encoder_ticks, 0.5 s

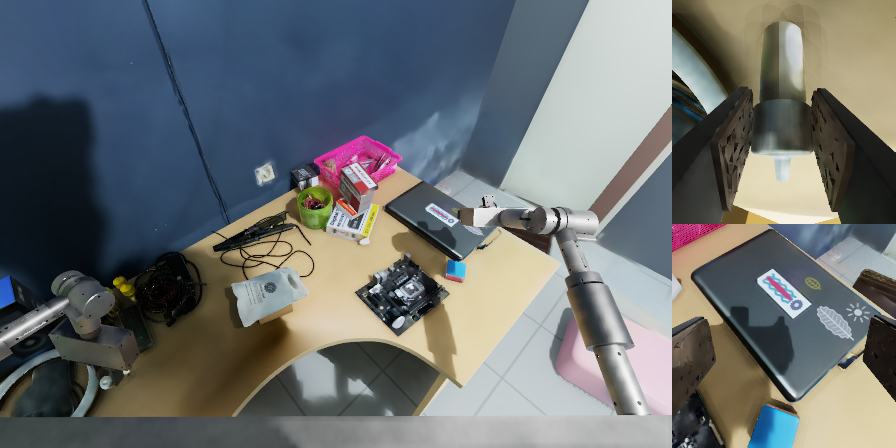R joints 113 -102 -67 -79 9 52 -6, 727 -397 216, 73 0 -68, 0 -100 0, 78. L joints 87 83 -71 -89 -29 93 -21, 339 530 73, -23 13 -96, -15 -98 -10, 28. Torso joints 397. Base. Camera 83 -1 862, 69 0 -73, 0 -100 0
3336,889,1288,1151,2153,2636,1983,78,3033,2988,1245,1036,1717,3103,1806,28,397,0,0,2048

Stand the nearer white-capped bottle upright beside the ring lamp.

3336,889,1288,1151,2153,2636,1983,78,2921,2996,1276,1157,1646,3214,1864,17,397,0,0,2048
